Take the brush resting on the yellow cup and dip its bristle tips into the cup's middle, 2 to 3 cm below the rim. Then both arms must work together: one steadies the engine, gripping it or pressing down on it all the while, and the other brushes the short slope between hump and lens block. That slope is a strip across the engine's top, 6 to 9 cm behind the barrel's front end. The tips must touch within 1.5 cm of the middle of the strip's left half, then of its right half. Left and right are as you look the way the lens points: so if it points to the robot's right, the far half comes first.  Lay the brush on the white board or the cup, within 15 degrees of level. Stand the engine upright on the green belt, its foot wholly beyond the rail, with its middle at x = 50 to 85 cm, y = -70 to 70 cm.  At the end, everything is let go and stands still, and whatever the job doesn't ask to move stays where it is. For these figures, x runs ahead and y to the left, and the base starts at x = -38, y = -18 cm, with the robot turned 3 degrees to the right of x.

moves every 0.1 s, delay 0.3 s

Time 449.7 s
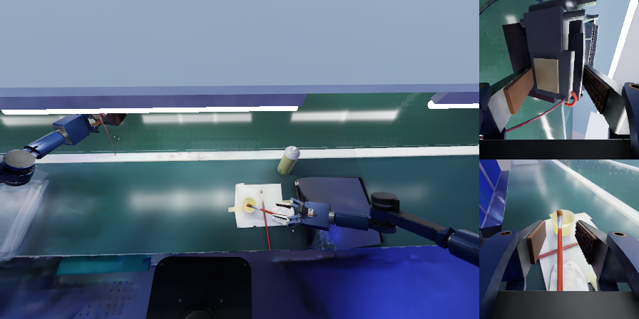C562 R538686300416548525529500596036 L360658392513543590506410542056 E500548

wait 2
L500504501501499500490
L499517504
L499533507
L501546506500499500490
L501554502
L502559497
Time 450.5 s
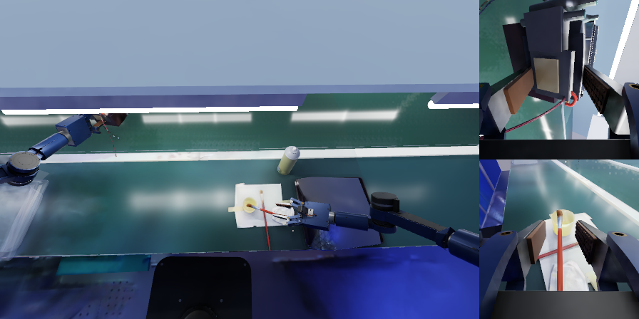C562 R538686300416548525529500596036 L359664394512541590506409541056 E500548

L502558492498501500490
L503548491
L503529493
L502512496
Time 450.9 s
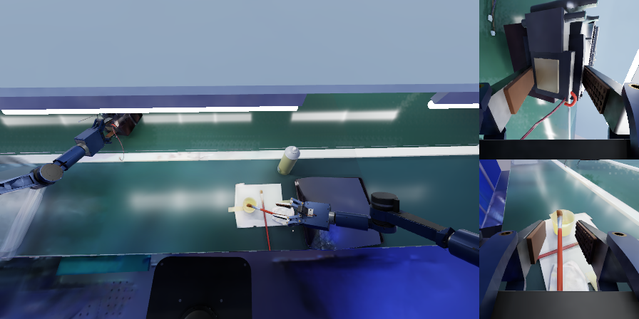C562 R538686300416548525529500596036 L359688394512542590505409542056 E500548

L500503499
hold
hold
hold
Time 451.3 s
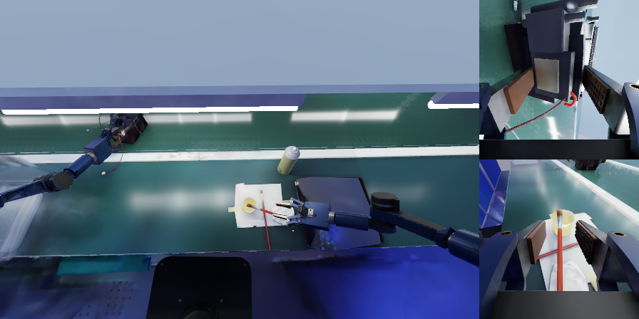C562 R538686300416548525529500596036 L360695392512543590506410542056 E500548

hold
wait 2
L500500500499501500521
L500500500499501500521
L500499501500500500519
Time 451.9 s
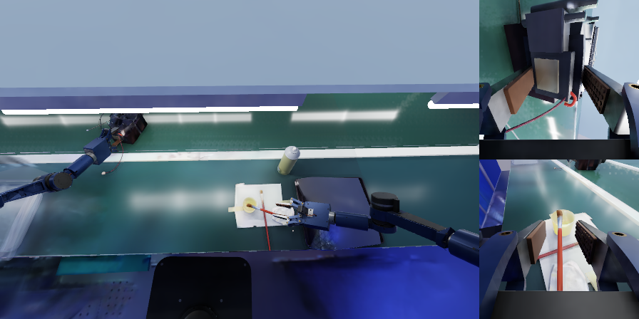C562 R538686300416548525529500596036 L360695392512543590506410542056 E500548

L501500500500500500507
hold
hold
hold
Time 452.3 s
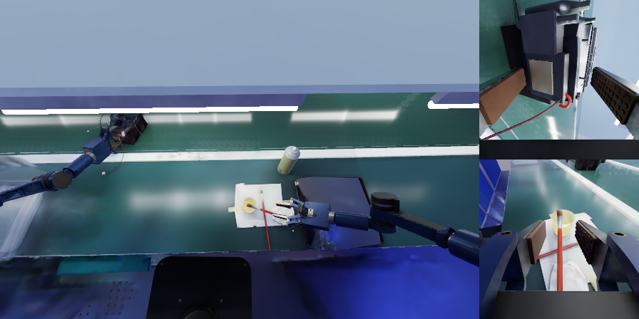C562 R538686300416548525529500596036 L360695392512543590506410542075 E500548

L499497495
L497495490
L496495488
L495494488
L495495489
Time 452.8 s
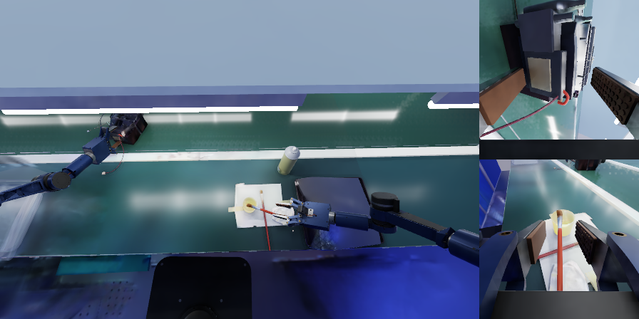C562 R538686300416548525529500596036 L360693390513543590506410542075 E500548

L497497493
L497494494
L496490493
L495489493
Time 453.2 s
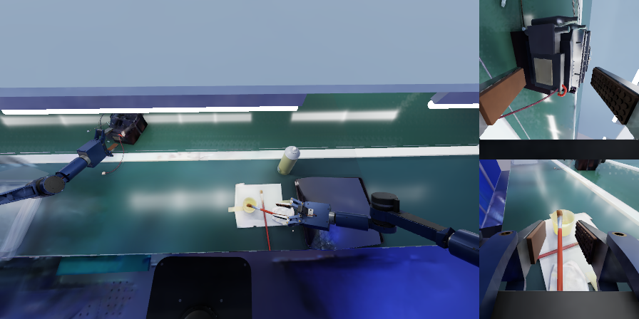C562 R538686300416548525529500596036 L358691386513543590506410542075 E500548

L495489493
L495489493
L496488494
L496488494
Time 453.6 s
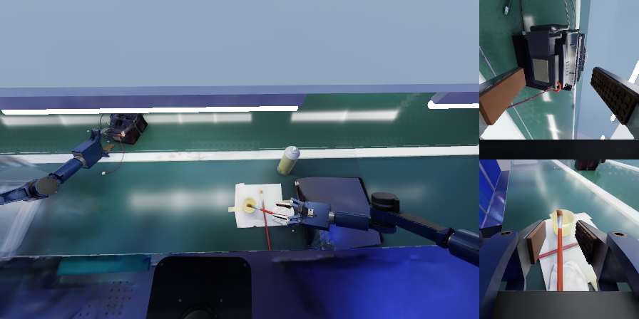C562 R538686300416548525529500596036 L356687383513543589506410542075 E500548

L497494496
L498498499
hold
hold
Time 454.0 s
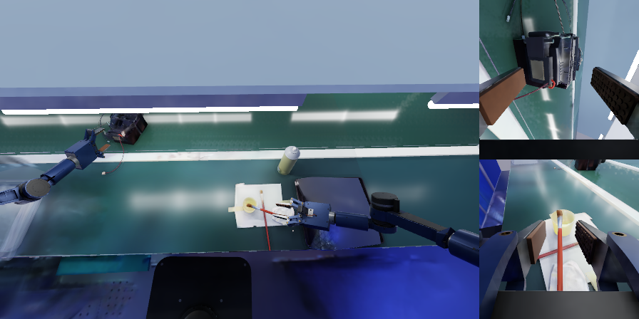C562 R538686300416548525529500596036 L355683380513543589506410543075 E500548

hold
hold
hold
hold
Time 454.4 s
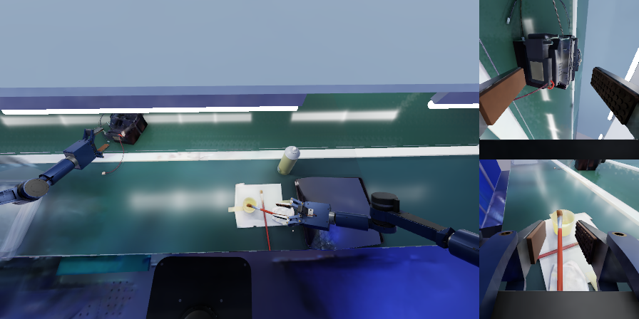C562 R538686300416548525529500596036 L354683380512543589506410543075 E500548

hold
hold
hold
hold
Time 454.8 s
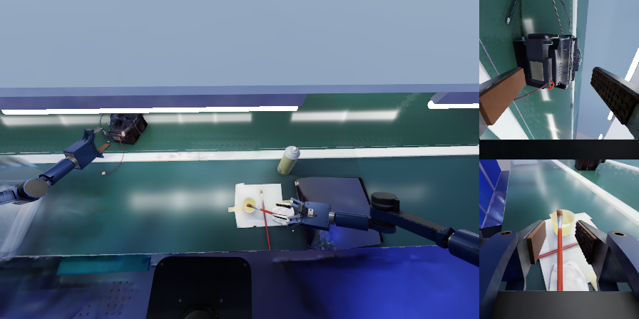C562 R538686300416548525529500596036 L354683380513543589506410543075 E500548

hold
hold
hold
hold
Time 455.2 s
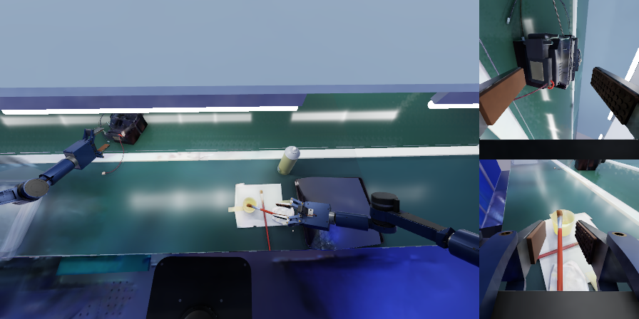C562 R538686300416548525529500596036 L354683380513543589506410543075 E500548

done
